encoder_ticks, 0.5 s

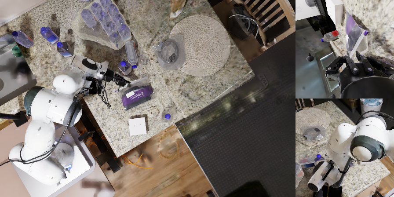R joints 25 43 11 -117 -87 108 92, 544 138 87, 54 -72 -43, 8 55 -83, 35. Camera 506 -128 1570, 6 9 -99, 84 -55 0
2335,2533,2175,718,1062,3273,3100,35

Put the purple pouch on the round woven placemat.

2335,2548,2169,734,1055,3288,3103,0
